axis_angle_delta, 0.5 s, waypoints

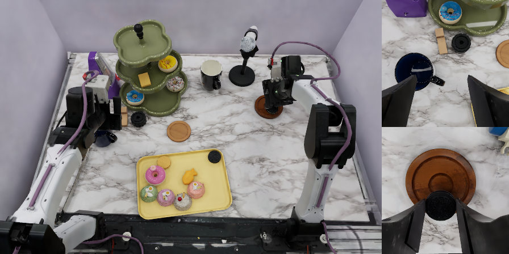R 481 -289 47, 50 10 -86, 21 -98 0, 44. L 330 279 191, 82 -7 -57, -8 -100 0, 74. Camera -165 16 955, 51 0 -86, 1 -100 0

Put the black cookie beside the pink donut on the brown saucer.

right position: -0.3 0.0 -1.3; rotation: 0.25 0.82 -0.51 0.4; gripper: 0.0
left position: 0.0 0.0 0.0; gripper: 7.5
